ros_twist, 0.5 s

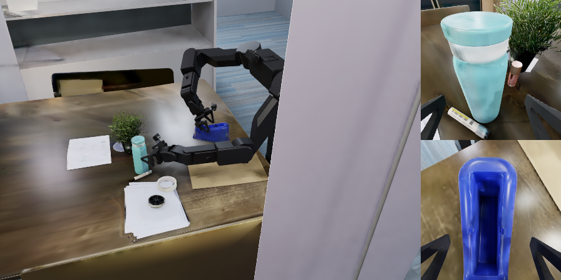R 255 -155 88, -46 34 -82, 58 81 1, 99. L 644 29 121, 67 -68 -31, -71 -70 0, 99. Camera 879 1541 1228, -29 -77 -56, -94 35 0

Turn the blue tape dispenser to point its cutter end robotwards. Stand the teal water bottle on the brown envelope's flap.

right_twist: {linear: {x: -0.016, y: 0.010, z: -0.031}, angular: {x: 0.00, y: 0.00, z: 0.00}}
right_gripper: {position: 0.100}
left_twist: {linear: {x: 0.035, y: -0.035, z: 0.000}, angular: {x: 0.00, y: 0.00, z: 0.00}}
left_gripper: {position: 0.100}
